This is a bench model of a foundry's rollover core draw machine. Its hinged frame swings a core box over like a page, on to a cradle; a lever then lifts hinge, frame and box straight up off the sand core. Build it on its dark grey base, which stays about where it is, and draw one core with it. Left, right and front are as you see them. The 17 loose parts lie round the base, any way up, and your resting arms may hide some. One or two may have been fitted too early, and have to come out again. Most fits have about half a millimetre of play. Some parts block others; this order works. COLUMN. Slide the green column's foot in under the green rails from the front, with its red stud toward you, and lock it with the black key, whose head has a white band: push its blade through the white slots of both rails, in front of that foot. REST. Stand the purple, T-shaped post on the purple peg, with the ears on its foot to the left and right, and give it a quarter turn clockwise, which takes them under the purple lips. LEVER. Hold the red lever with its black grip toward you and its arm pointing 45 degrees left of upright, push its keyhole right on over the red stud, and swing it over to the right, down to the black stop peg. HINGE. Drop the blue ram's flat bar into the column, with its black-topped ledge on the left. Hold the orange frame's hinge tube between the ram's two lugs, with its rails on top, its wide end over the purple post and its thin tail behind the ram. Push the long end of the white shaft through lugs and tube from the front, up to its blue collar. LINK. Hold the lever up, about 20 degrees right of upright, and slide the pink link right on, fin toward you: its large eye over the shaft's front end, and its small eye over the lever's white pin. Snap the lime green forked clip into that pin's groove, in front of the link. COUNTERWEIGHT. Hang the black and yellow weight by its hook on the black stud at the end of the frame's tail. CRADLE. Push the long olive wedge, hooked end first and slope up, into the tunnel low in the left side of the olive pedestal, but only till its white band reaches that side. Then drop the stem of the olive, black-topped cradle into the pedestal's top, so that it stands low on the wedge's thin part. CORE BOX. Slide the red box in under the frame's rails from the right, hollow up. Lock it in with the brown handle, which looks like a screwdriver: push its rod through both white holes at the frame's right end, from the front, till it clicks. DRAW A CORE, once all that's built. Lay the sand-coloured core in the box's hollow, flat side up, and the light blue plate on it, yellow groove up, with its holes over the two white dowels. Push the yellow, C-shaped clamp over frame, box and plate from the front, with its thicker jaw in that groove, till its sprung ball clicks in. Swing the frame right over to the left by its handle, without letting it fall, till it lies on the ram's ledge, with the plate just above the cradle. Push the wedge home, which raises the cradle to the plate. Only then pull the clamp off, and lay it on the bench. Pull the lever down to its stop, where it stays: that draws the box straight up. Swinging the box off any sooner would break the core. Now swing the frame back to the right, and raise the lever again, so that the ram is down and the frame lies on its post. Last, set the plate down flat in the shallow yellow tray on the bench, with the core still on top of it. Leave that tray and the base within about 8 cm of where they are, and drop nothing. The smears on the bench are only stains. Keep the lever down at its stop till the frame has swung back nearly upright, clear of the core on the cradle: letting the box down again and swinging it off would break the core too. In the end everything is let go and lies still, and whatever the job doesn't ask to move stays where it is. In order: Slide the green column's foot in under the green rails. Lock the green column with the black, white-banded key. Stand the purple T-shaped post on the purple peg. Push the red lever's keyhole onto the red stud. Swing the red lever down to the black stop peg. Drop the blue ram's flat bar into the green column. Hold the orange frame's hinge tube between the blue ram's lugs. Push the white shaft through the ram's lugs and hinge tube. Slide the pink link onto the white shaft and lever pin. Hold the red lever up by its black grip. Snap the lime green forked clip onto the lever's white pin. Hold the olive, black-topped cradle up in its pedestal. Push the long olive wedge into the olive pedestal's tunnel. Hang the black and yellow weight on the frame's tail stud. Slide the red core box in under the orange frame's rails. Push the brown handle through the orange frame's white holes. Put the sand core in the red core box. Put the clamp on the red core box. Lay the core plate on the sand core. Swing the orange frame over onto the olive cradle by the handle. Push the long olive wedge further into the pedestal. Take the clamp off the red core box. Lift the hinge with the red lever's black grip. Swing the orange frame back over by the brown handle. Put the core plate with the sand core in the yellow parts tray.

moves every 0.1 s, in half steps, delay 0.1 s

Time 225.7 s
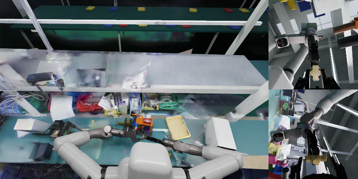C551 R520736328403485522508404472062e640697283 L517736329598496482516475595025e396695305

R570498525482500495500 L511498515503506520490
R566482562463500493500 L518490531506512536490
R558472586447500492500 L525486538507516548490
R562474582447500490493 L526482552512514555490
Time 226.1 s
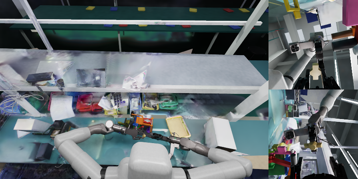C551 R532734338403496522504400502062e642693276 L520737334594521475529480593025e400688310

R567486566447498490493 L522488557512512559490
R573504545445498492491 L518488563512508559490e564438554
R576516529445498492495 L517492565512504561490e578440553
R579534507443498490493 L517494567512498559490
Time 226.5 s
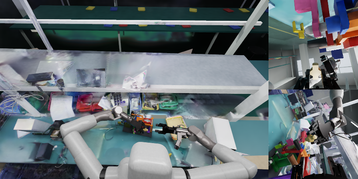C551 R545735346402511518497410543053e643691273 L523737346574562473542490590025e413675320

R580542492443498490495 L517496567512494559490
R580554474441498490493 L515502565512486559490
R579562460441498490495e503506480 L515508565514482559490
R576572443443498490493e502510476 L516514555512478555490
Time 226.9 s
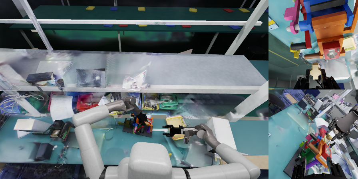C551 R561745341403524507490436577046e643690271 L526738359542589484535500594025e434662327

R573582427441500490495 L519518549512472551490
R564586415441500492500 L516518533511476537490
R556584410445500492500 L514514521508484524490
R544582407449500492500 L505508510503492510490
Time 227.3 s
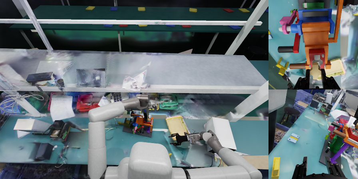C551 R573760325405530494485473595042e643691268 L529741367518598496519501598025e452657329

R536576407453500493500 L502504502
R523556426466498494500
R514540449476498496500
R506520476490500499500
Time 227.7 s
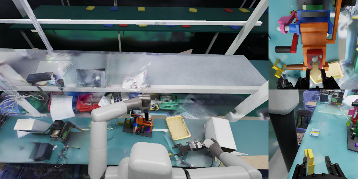C551 R578772311406531485484498599042e643692268 L529741367517598496518501598025e455656329

R503510490
R502502498
hold
hold
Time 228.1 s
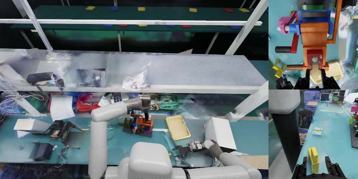C551 R578773309406531485484499599042e643692268 L529741367517598496518501598025e455657329

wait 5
L500510500
L502520498
L502522498
L500518496
L500514498
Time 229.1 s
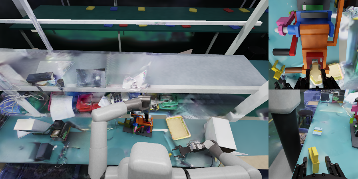C551 R578773309406531485484499599042e643692268 L529745367517598496517501598025e455658329

L500514498
L500508498
L502504498
hold
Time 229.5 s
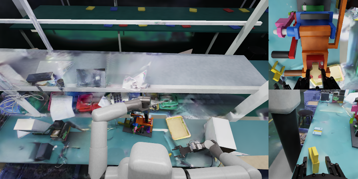C551 R578773309406531485484499599042e643692268 L529747367517598496517501598025e455659330

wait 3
L500500500500502502514
L500500500500502502510
L500500500500500500508
hold
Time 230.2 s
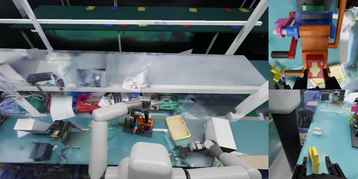C551 R578773309406531485484499599042e643692268 L529747367517599496518501598034e455659330

hold
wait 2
L500500498500500500505
L500500498500500500505
hold
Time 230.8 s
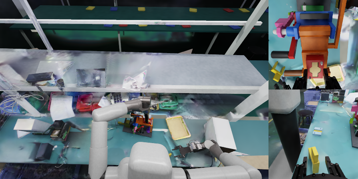C551 R578773309406531485484499599042e643692268 L529747367517599496518501598038e455659330

hold
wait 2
L496480502
L494460502
L487430509499506492500
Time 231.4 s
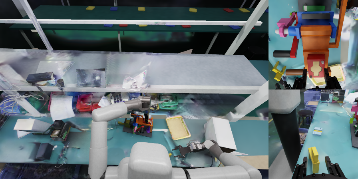C551 R578773309406531485484499599042e643692268 L528744366516599495518502598039e453657329

L481412515497514486500
L475424492490522473510
L475444460485530461510
L481500423488520469513
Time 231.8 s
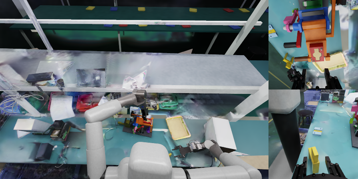C551 R578773309406531485484499599042e643692268 L524729363532593484535504594047e444655326

L493546400491510483508
L500574384491506493510e447518492
L501580394496498496506e460520495
L497586400498494502508
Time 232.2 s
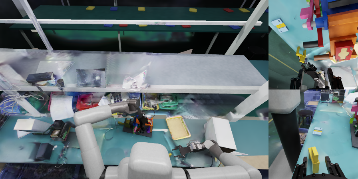C551 R578773309406531485484499599042e643692268 L524741344540590481537503593059e431659325

L495590400498494504505
L495594402501490508507
L493596404501488510505
L489598407501486512500
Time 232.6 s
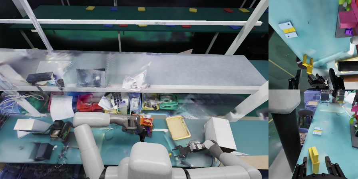C551 R578773309406531485484499599042e643692268 L524760326538592486528503596068e428667327

L486600409503484514500e510582525
L482598415503482516500e518590525
L486592417503480514500
L488570441503484512500
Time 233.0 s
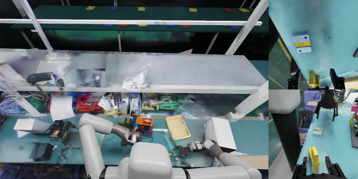C551 R578773309406531485484499599042e643692268 L521779312529596497512499599068e431680331

L487550453499490510500
L495524480500496506500e519508507
L497510490e512492503
hold
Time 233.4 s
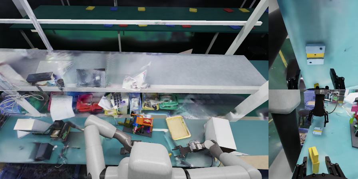C551 R578773309406531485484499599042e643692268 L519786306525597497509500600068e434688333

hold
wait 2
R488508497498496500500 L506514500
R476514494498492500500 L508528499
R465518492500490500500 L510542497
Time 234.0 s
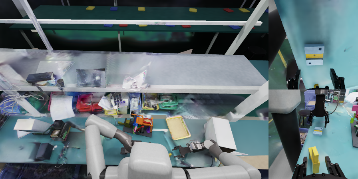C551 R577774309407531483482500598042e643693270 L520788306525597498509500600068e436689333

R461518491500488502500 L512546497
R463516489498488502500 L510544497
R469516490498490500500 L508538497
R482510495498494500460 L504522498498498498460
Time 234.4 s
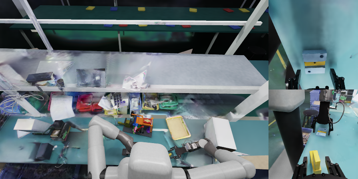C551 R570778308408531477475499597042e642694276 L522796306525597498509500600068e439693334

R490502497498498502460 L500508498498498498460
R496500500498500500472 L498502500500500500460
R498500500500500500489 L498502500500500502460
R498500500500500500489 L498502500500500502460
